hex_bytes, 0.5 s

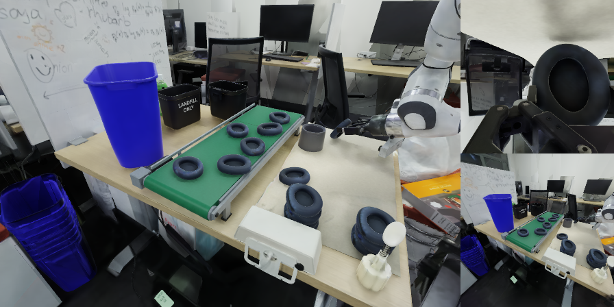R 458 396 841, -54 41 73, -80 0 -60, 76. Camera 465, 0 53 85, 100 0 0

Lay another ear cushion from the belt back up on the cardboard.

80380180280080080060B
